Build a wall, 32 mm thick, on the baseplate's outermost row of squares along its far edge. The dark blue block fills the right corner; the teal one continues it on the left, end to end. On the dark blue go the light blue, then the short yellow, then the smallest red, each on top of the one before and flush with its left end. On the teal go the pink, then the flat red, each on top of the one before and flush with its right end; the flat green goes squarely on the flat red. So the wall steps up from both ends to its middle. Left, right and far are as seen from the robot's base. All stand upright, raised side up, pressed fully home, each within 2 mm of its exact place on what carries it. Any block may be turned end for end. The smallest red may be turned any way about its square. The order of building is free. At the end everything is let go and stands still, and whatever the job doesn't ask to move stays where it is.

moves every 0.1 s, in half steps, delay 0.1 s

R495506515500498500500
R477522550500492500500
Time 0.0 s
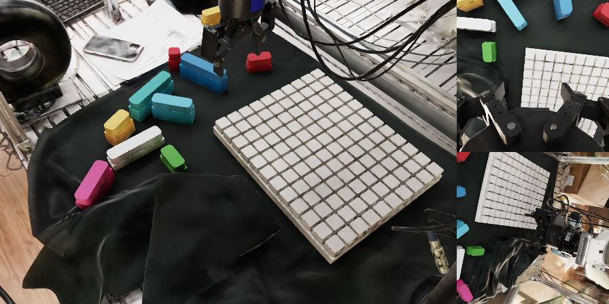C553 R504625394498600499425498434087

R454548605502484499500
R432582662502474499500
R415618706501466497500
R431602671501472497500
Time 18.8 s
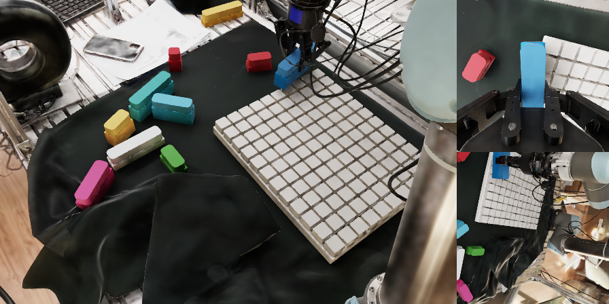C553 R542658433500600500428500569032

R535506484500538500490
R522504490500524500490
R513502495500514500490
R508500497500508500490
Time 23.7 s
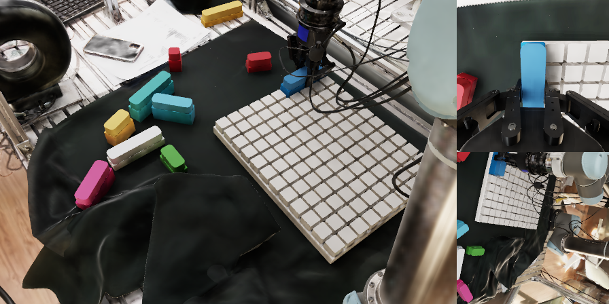C553 R547668431500600500443500582032

R499500498500500500519
R499498498500500500519
R499486498499500498519
R498472501500500500506
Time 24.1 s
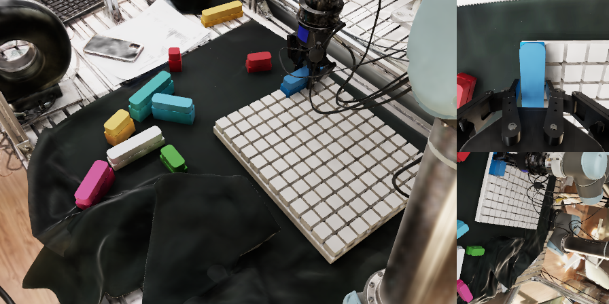C553 R547668430500600500443500582047

R498460501
R499452503
R499454503
R499452503
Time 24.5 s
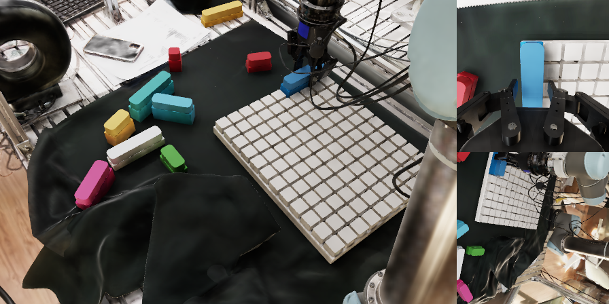C553 R547665430500600500443500582050

R498450501
R498448501
R498444501
R498452501
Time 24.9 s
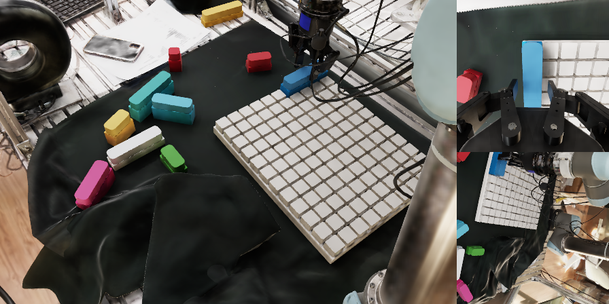C553 R547660430500600500443500582050

R499462503
R499474503
R499482503
R498488501
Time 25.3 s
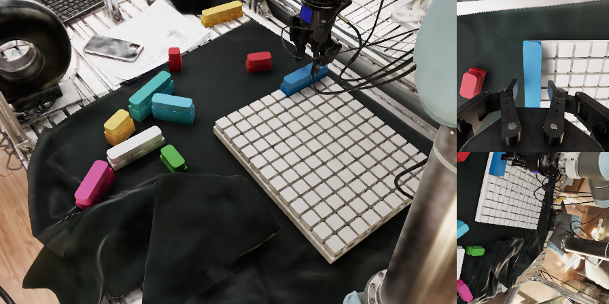C553 R547656430500600500443500582050

R498490501
R498492501
R498494501
hold
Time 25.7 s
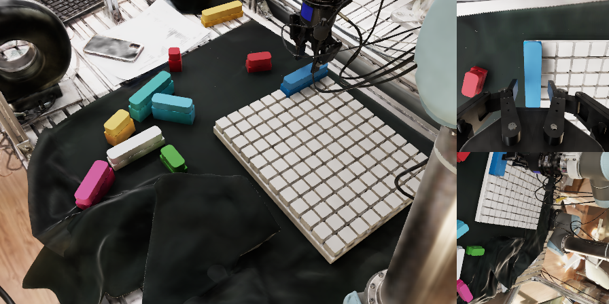C553 R547655430500600500443500582050

hold
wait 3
R479502505499496498500
R419502522499490498500
R330504536499478498500
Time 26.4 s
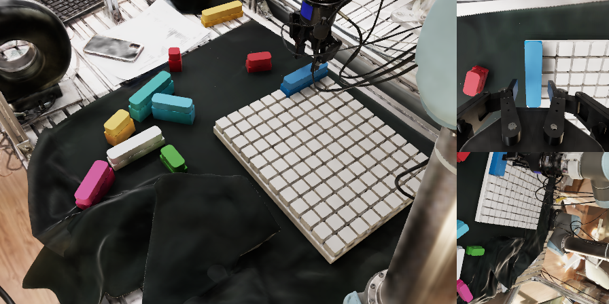C553 R546654431500600500443500582050

R232512541497468499500
R261512533498472501500
R197522513500466500500
R267520501500474500500
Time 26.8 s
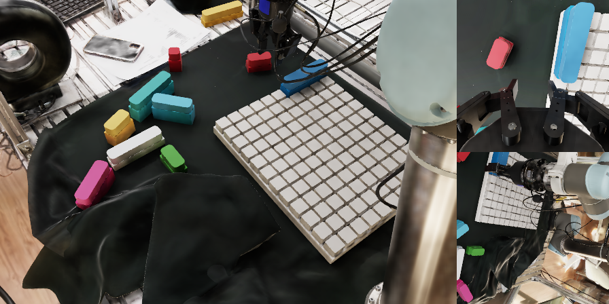C553 R522654436500600500435500576050

R212530476500470500500
R281526475500476500500
R241536451500472500500
R304530456500480500500
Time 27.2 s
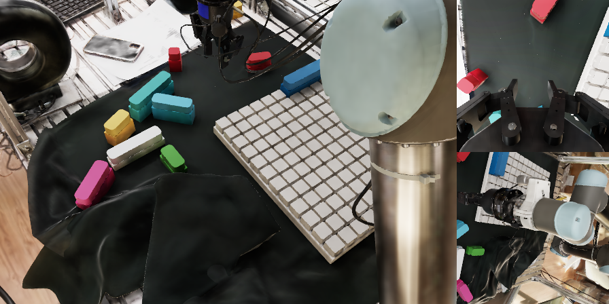C553 R491657435500600500426500567050

R290536440497478499500
R323532441497482499500
R369526453497486499500
R415520468500490500500
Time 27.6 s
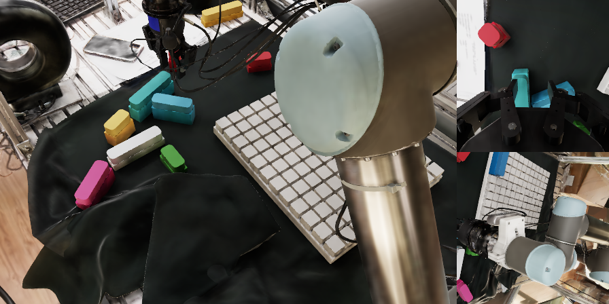C553 R466660429500600500420500560050

R453514481
R478510491
R490506497
R496506499
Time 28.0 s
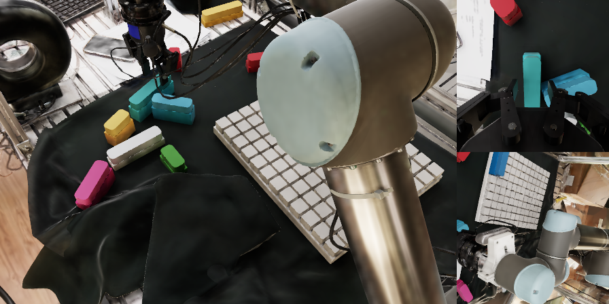C553 R458661425500600500418500558050

R498506501
R500504500
hold
hold
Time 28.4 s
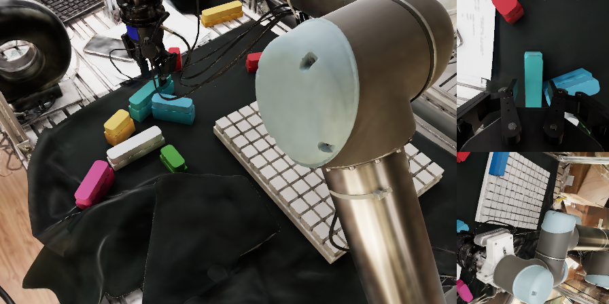C553 R458662425500600500418500558050

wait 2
R502508499
R502516499
R502522499
R501524502
R501524502
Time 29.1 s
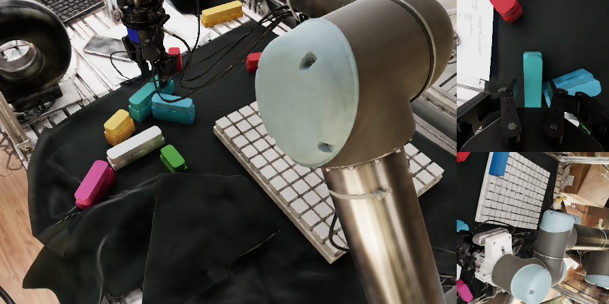C553 R458664425500600500418500558050

R501524502
R501522502
R501520502
R500518500
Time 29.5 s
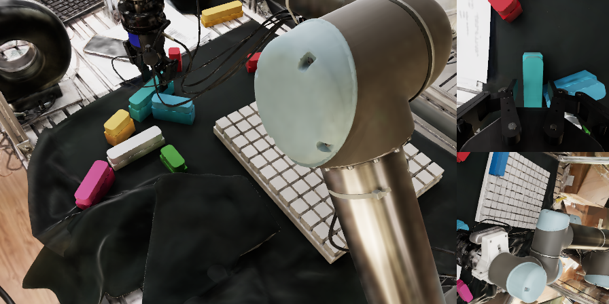C553 R458666425500600500418500558050

R500516500
R500514500
R500514500
R501512502
